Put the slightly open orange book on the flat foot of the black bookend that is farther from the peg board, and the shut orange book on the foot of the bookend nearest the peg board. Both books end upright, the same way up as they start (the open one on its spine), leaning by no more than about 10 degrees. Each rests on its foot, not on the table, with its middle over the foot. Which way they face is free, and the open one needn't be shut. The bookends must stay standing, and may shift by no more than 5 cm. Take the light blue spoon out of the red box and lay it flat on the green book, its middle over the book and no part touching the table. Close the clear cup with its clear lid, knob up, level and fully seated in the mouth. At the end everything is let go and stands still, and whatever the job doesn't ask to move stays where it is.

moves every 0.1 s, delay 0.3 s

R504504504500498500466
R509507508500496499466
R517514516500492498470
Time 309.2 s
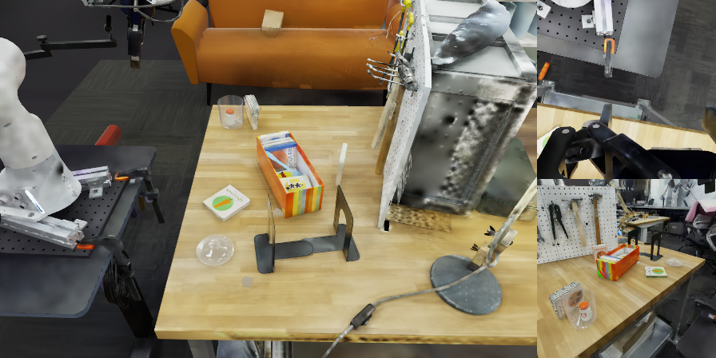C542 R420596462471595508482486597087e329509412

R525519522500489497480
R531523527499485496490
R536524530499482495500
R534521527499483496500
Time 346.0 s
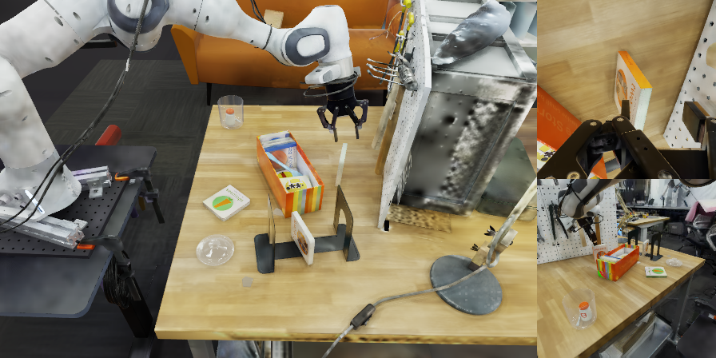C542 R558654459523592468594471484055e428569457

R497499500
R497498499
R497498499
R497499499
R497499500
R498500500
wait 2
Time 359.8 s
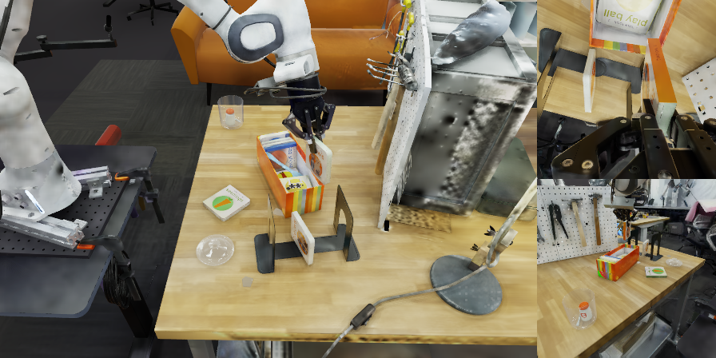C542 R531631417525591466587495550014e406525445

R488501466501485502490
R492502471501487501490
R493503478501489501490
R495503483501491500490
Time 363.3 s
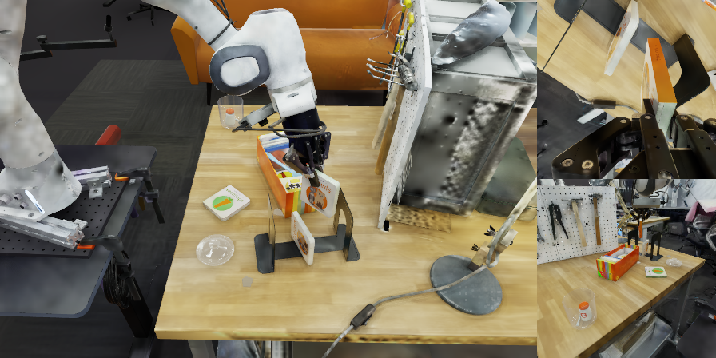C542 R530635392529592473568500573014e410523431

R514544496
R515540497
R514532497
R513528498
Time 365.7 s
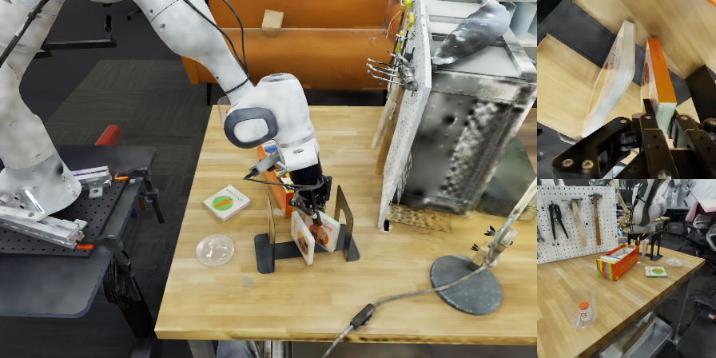C542 R534665391529591472568500573014e425539433

R499501501
R499501501
R499501501
R499501501
R499501501
R498501501
R498501501
R498501501
R498501501
R498501501
R498501501
R498501501500500500518
R498501501500500501518
R498501501500500501517
R499499499500501500508
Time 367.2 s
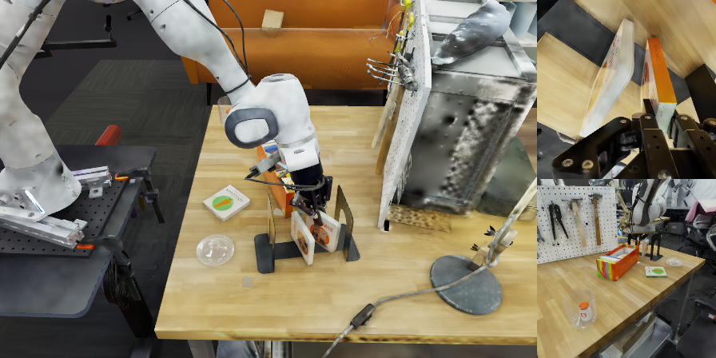C542 R534665391530591472568500573014e425539433

R500496497
R501494497
R501494497
R501494497
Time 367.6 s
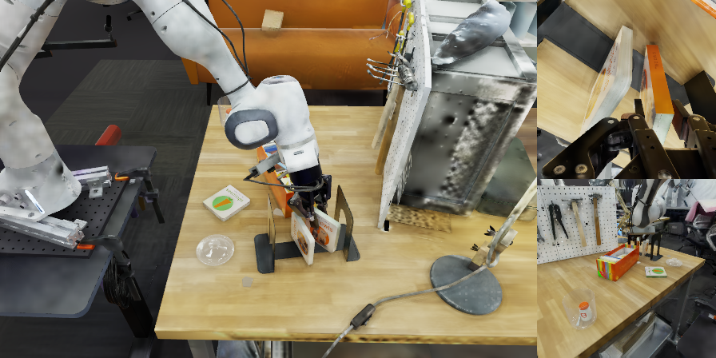C542 R533666392529592473568500573031e425540433

R501495498
R500496500
R499497501
R499498502
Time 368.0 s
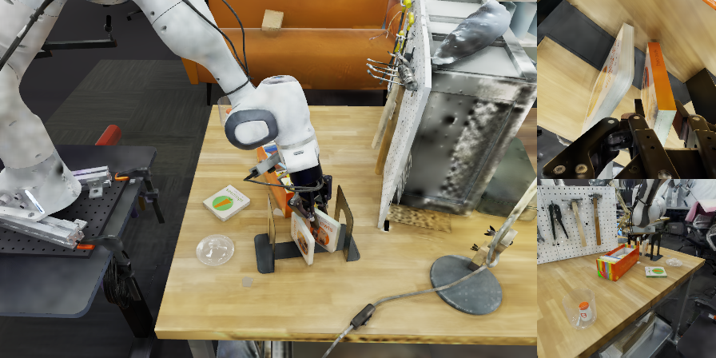C542 R534666391529592472568500573031e425540433

R498499501
R498500501
R498500500
R498500500
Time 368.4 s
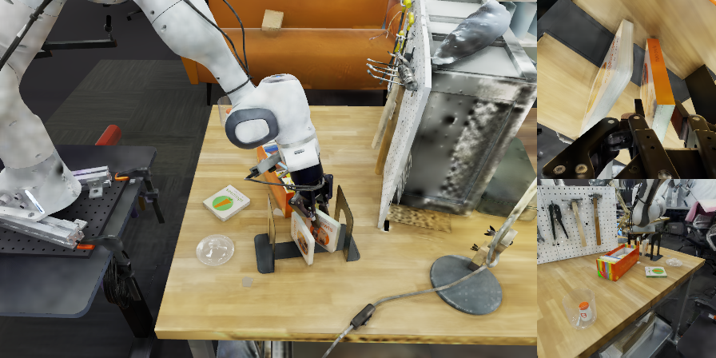C542 R534665391530591472568500573031e425540433

R498500500
R498500500
R498500500
hold
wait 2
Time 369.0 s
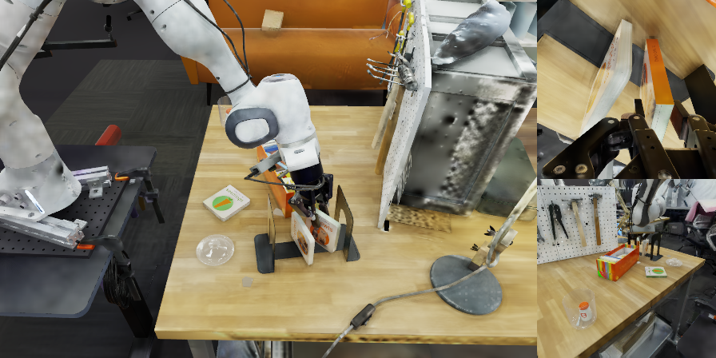C542 R534665392529591472569500573031e425539433

R496493500
R494486501
R494473501501499501490
R495463502501499502490
R493452511504496505494
R491445519507492508500
R488456531509490511500
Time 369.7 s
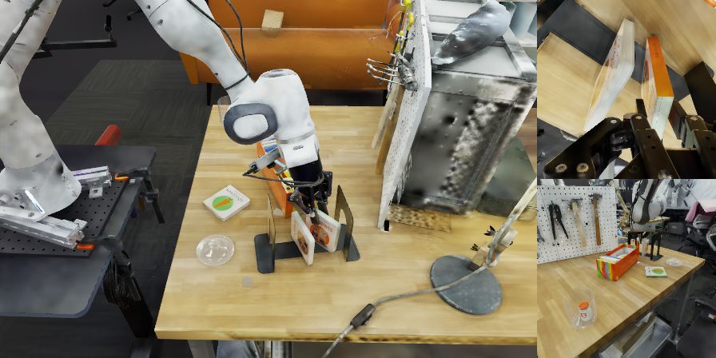C542 R533661392529592473569500572024e423537433

R486469541510489512500
R487482546511488512500
R490497548511488513500
R492507547511488513500
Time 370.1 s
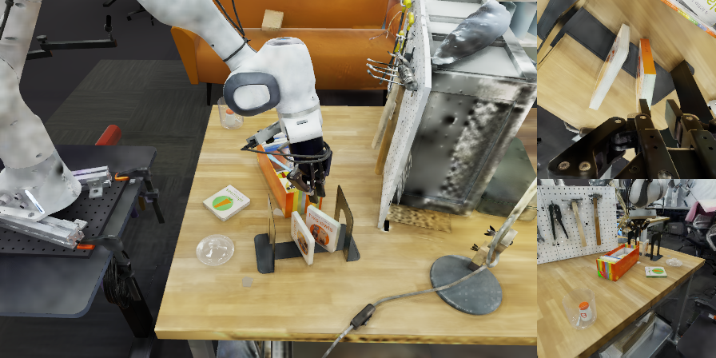C542 R530648397522595479567501575021e416528430

R496512542511489512500
R498516541510490512500
R500518540510490513500
R503520537510490513500
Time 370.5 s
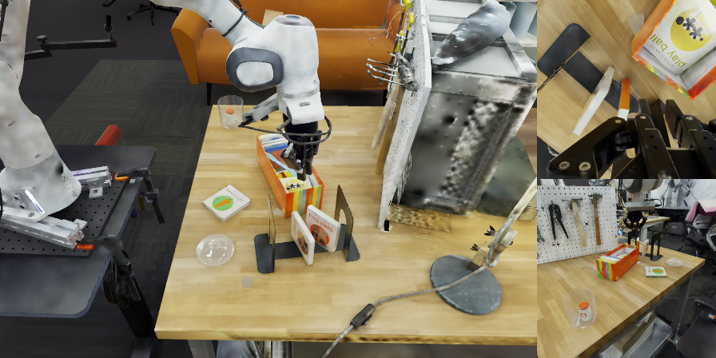C542 R523645414508599493558502582021e413525428

R505523538509490513500
R506526539509490513500
R506528540509491513500
R507528540509491512500
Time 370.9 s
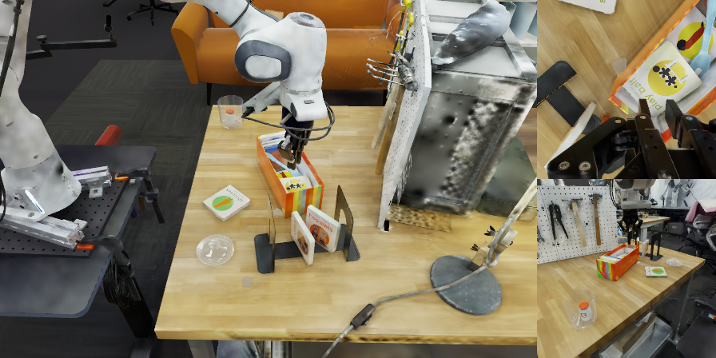C542 R518647425495600501551502586021e415526428

R508527536508492510500
R509524531507494509500
R510521524505495506500
R511519519505496505500
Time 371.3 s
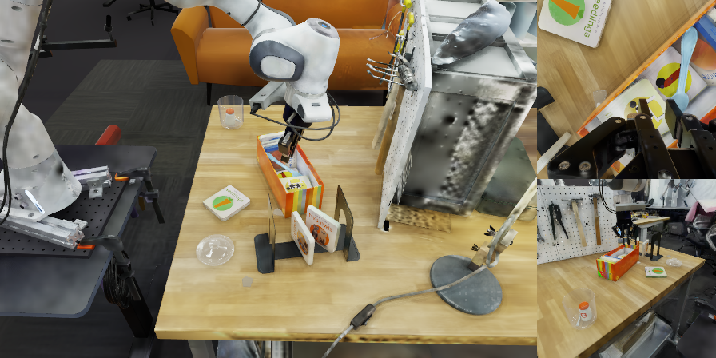C542 R514653439479597507542502591021e420532430

R511517516504497503500
R511515514504498503500
R511515512504498502500
R511514511504498502500
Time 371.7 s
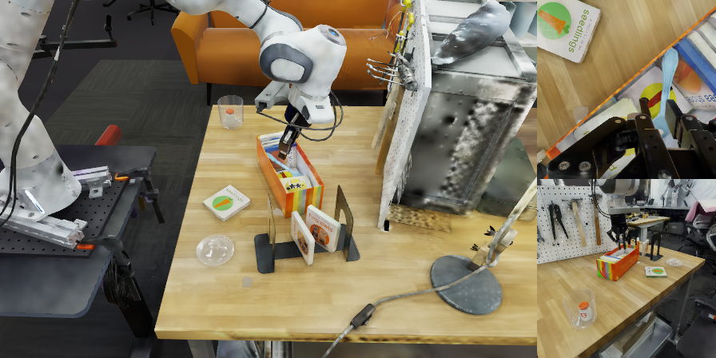C542 R512655445472596509539503592021e423536431

R511514509504499501500
R511514508503499501500
R510514509503499501500
R510513508503499501500
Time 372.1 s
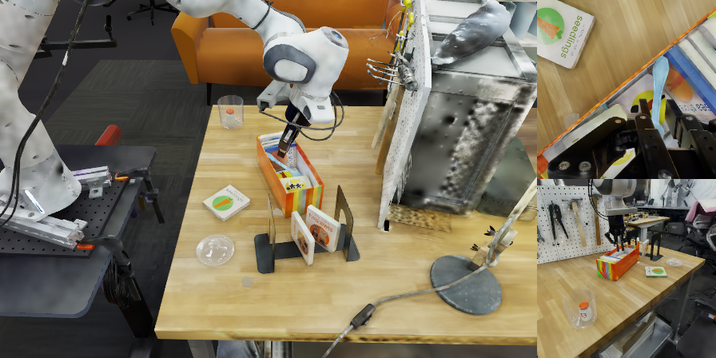C542 R512657448469595510537503593021e424538432

R511512506503499501500
R511512504
R512511502
R512511502
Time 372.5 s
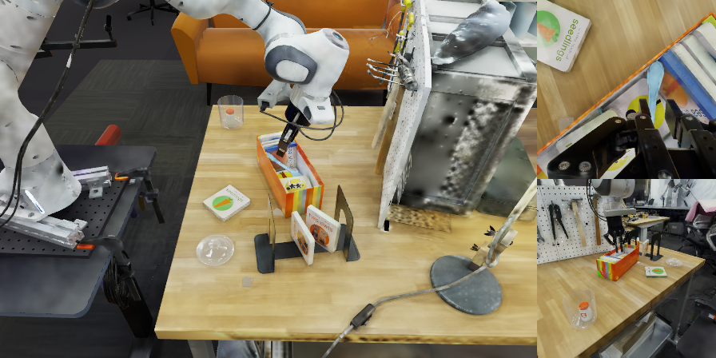C542 R511657450468594510536503593021e425540432

R512511502
R511510501
R509507501
R506503501
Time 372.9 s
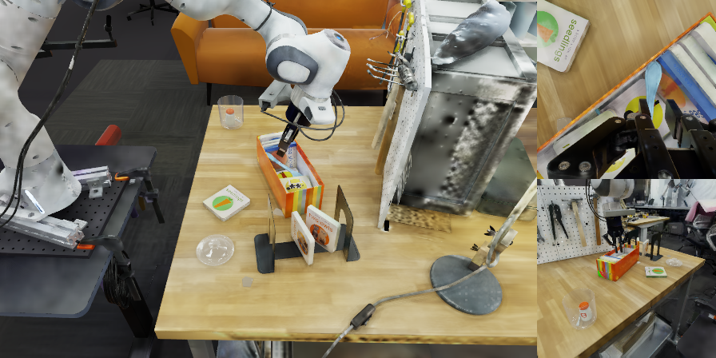C542 R511658451467594510536502593021e426541432

R503499501
R500497501
R499497501
R498498500
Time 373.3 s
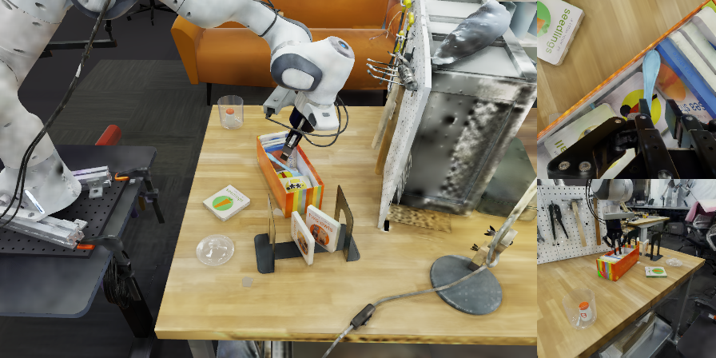C542 R514661451467594512536501593021e428544432

R497498500
R497498499
R497498499
R497498499
R497498499
R497499499
R497499499
R497499499
R497499499
R498498499
R499499500
hold
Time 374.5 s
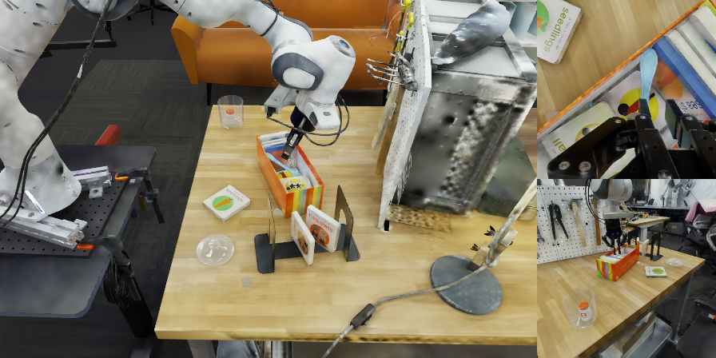C542 R514661451467594512536500593021e428544432

hold
hold
hold
hold
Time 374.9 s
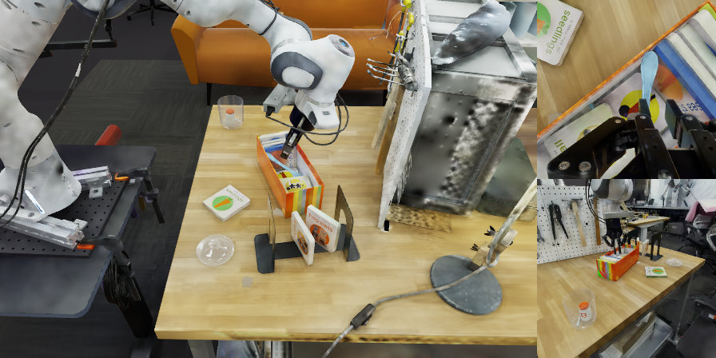C542 R514660451467594512536500593021e428544432

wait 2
R498510498500502499500
R495518498
R495519498500503499500
R495520500500503499500
R497518502500503499500
R499517504500503499500
R500516504
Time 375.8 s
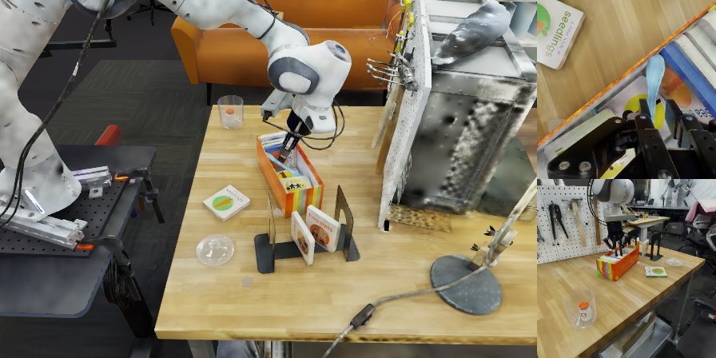C542 R511664450467594512537501593021e428544432

R501516504500503498500
R503514504
R503514504
R503514504
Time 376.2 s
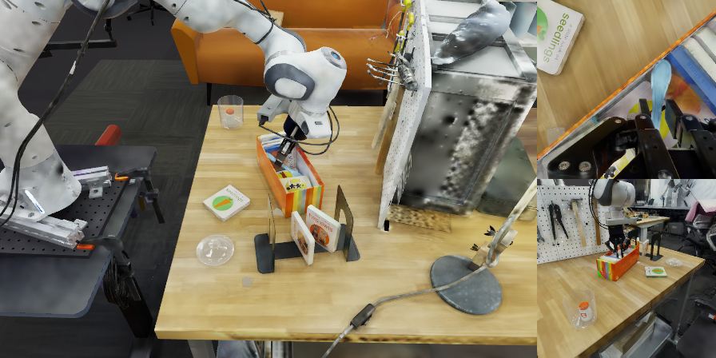C542 R510667450467594512537501593021e428544432

R503514504
R504513504
R505511504
R506510504
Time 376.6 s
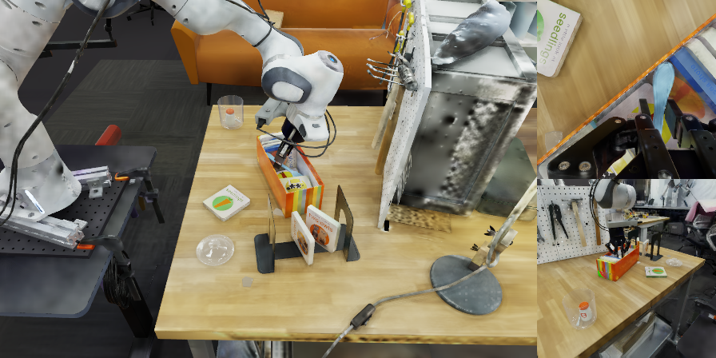C542 R509669451467594512538501593021e428544433

R506509504
R506508503
R505507503
R504505502
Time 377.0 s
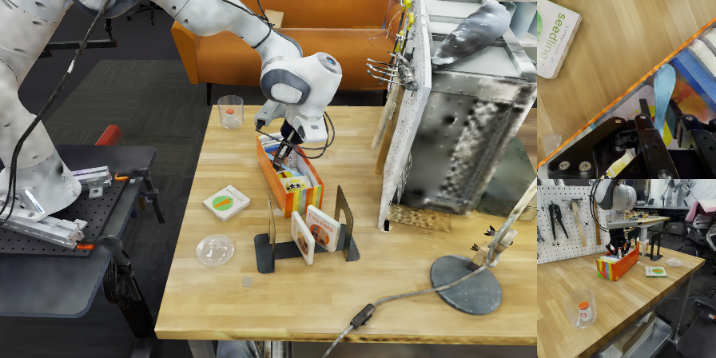C542 R508670451468594512538501592021e428544433

R504503502
R504500502
R504499502
R503499501
